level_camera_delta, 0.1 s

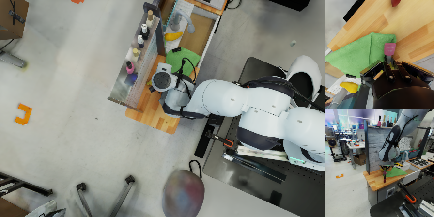R -10 1237 196, -3 99 11, -84 4 -54, 16. Camera 1259, 0 100 5, 100 0 0

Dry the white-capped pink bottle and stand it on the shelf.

R500500498499500499484
